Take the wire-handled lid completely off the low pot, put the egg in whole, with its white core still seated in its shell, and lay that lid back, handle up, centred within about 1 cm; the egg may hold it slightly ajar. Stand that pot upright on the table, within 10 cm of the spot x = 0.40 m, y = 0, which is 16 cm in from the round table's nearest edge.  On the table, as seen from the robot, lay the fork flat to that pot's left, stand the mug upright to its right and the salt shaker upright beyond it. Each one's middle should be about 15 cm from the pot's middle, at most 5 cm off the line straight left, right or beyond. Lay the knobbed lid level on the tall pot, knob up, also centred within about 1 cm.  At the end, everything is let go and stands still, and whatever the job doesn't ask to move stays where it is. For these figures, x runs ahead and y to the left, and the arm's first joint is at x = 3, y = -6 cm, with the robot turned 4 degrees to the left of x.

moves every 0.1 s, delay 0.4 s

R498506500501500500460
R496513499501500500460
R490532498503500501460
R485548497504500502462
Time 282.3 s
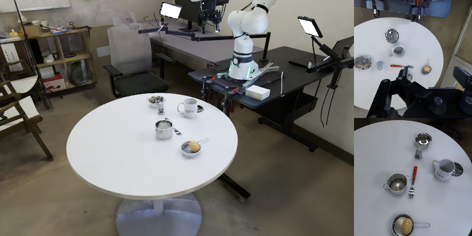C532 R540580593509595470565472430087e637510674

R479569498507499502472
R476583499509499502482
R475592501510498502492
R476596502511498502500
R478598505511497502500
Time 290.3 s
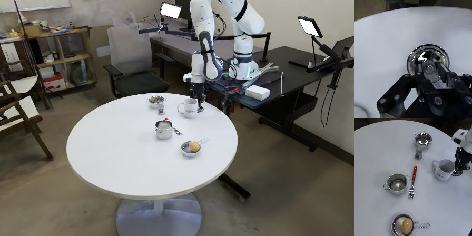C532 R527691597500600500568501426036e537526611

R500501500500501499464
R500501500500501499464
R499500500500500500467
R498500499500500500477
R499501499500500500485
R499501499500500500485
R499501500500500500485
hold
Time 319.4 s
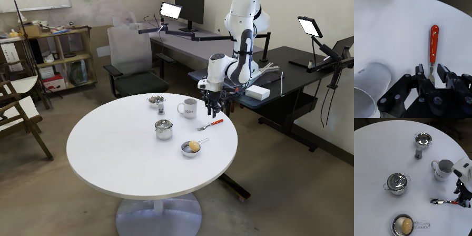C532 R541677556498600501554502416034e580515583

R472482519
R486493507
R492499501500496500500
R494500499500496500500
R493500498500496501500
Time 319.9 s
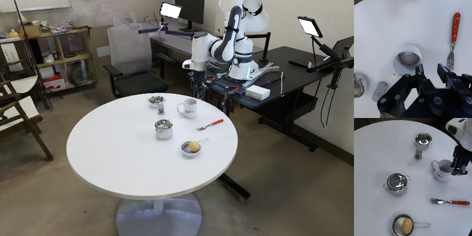C532 R524659569500600500551500414034e582502599

R493500498499496501500
R493500498499496501500
R493500498499497501500
R493500497
R494500497
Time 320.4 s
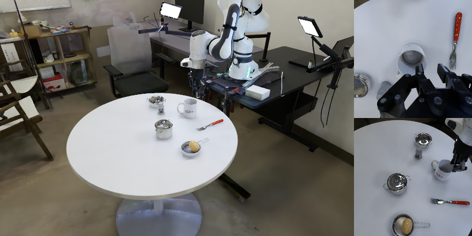C532 R523659570501600501552500414034e581501601

R496500497
R497501498
hold
hold
hold
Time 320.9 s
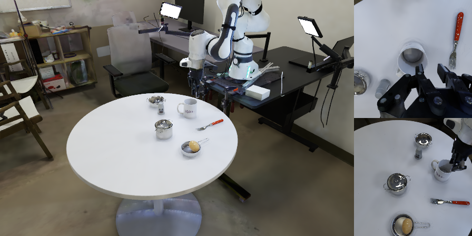C532 R522658570500600500554500416034e580501601

hold
R499509499501501500494
R499517496500501500494
R499532496500500500495
R498545498
R497548501
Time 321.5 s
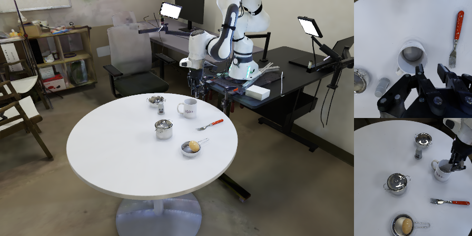C532 R522659570500600500554500416033e579503600

R496547502
R496535500
R496525498
R496513497
R496505496
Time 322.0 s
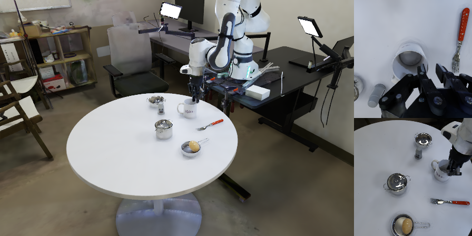C532 R523671569500600499553499415028e574509593

R497500497
R498498498
R499498499
R499498499
R499498499
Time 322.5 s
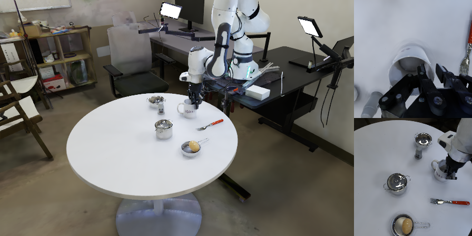C532 R522678569500600500554500416028e568515588

hold
hold
hold
hold
R501499500500500500472
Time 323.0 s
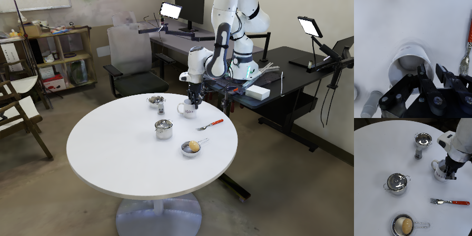C532 R521678569500600500554500416028e568515588

R501499500500500500472
R501499500500500500475
R501499500500500500486
R501499500500500500494
R501499500500500500495
R501499500500500500495
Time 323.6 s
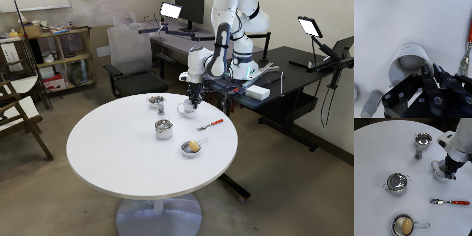C532 R521678569500600500554500416006e568515588

hold
hold
hold
hold
hold
hold
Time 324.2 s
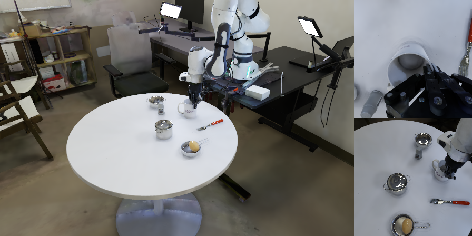C532 R521678569500600500554500416006e569515588

R501495501
R501492501
R500482501
R500473501
R501470500
R503471500
R504479501
R504487502
R502493503
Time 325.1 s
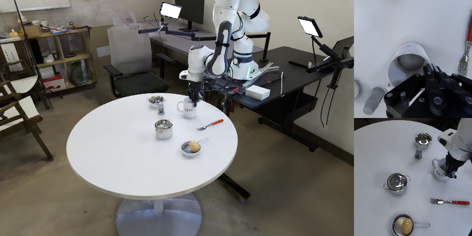C532 R521673568499600500555501416006e572512589

R501496503
R500497501
R499498500
R499498498
R500499498
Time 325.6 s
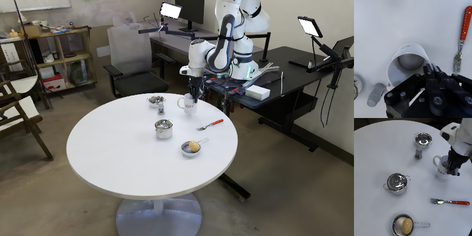C532 R522669569499600500554500416006e575508592

hold
hold
hold
hold
hold
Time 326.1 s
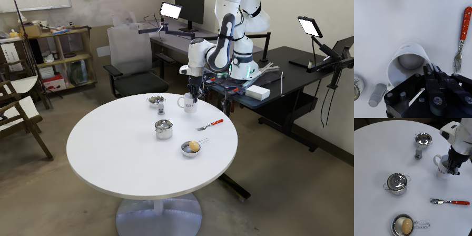C532 R522668569500600500554500416006e575508593

R497500506500503500495
R494500511500505500495
R487500527500512500495
R480501540500518500495
R473500554500525500495
R469500563499529500495
R469500563498530500495
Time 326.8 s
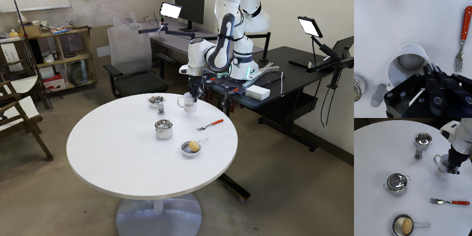C532 R520668573500600501548501412006e573508594

R471500559498529500495
R478508544498523500495
R484517531498517500495
R490525514499510500495
R493531504500504501495
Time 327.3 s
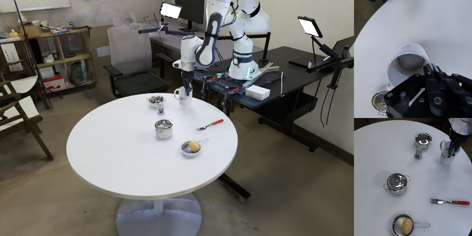C532 R510668594500600501519501402006e567508598

R493530500
R493527500
R492520502
R492515503
R492510504
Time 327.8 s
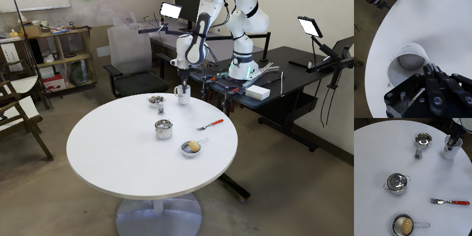C532 R508673601502600499503499400006e561510600

R492508504
R493508504
R493508503
R495508503
R496506503
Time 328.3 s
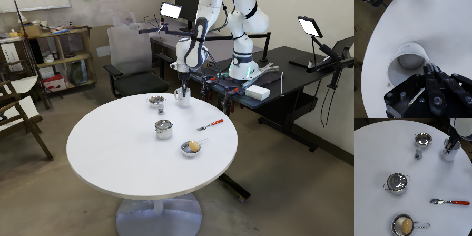C532 R507676601502600500503499400006e558513598

R498504502
hold
hold
hold
hold
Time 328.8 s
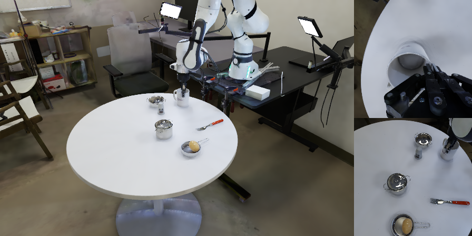C532 R506678602500600500504500400006e556515598

R501499500500500500535
R501499500500500500535
R501499500500500500533
R502500499499500499523
R502500499499500499513
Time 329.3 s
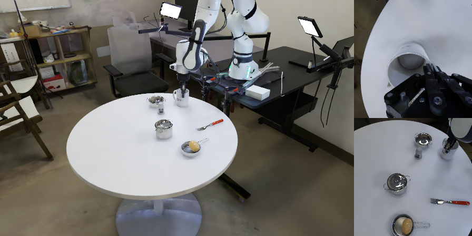C532 R505678602500600500504500400007e556515597

R502500499
R502500499
R502500499
hold
hold
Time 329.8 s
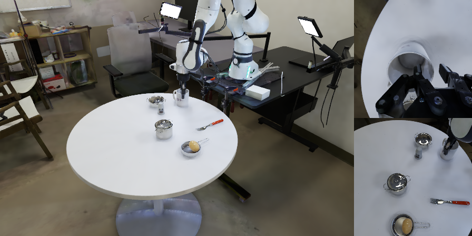C532 R505678602499600501504501400041e556515597

hold
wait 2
R500494499
R500489499
R500476500
R501463501
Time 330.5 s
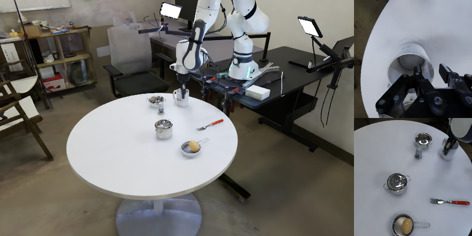C532 R506678602500600500504500400041e556515598

R499454499
R498448495
R485467486
R473489480
R453506473502502499500
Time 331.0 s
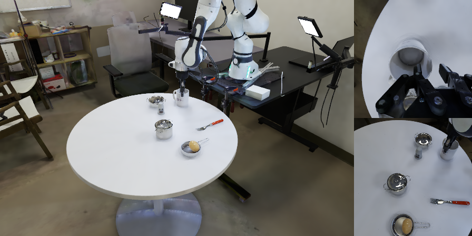C532 R503671602500600499506499400041e560512599

R435516470504502500500
R428518471506502500500
R428519473506502500500
R444518481507501499500
R457516487506501499500
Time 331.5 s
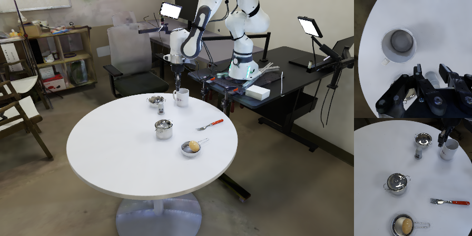C532 R490662591500600494505494400041e563510599

R474514495506501499500
R485511500506502500500
R492509502505502500500
R496507503505501500500
R497506503505501500500
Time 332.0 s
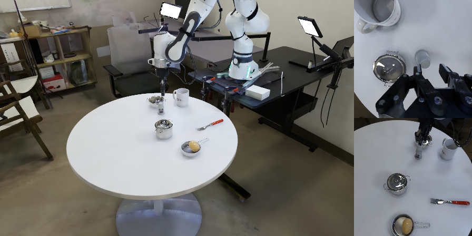C532 R474664584500600495505495400041e557518593

R497505503505501500500
R497505502504501500500
R498504501503501500500
R499503500
hold
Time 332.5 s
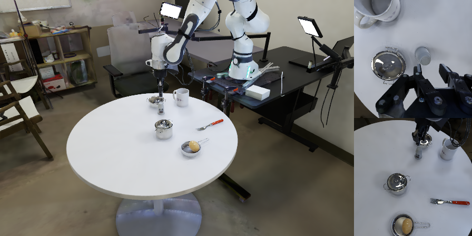C532 R472666584500600498505498400041e556520592

hold
R501498500
R501498501
R501498501
R501498501
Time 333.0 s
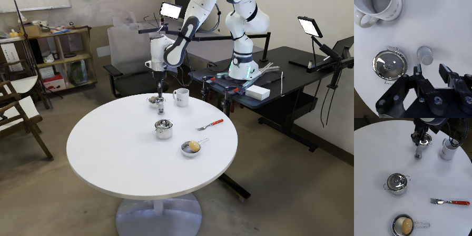C532 R472667584500600500504500400041e555521591

R501498500
R502499500
hold
hold
hold
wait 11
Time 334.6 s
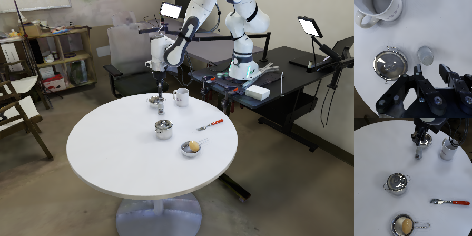C532 R472667584500600501504501400041e556521590

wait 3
R499506499500500500519
R500511498500500500519
R499525498500500500517
R498538500500500500507
R495547502
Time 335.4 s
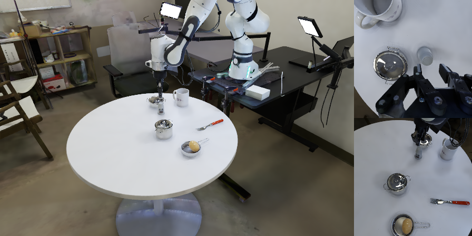C532 R472667584500600500504500400043e555521590

R491551503
R488547502
R487541500
R487532499
R487525498
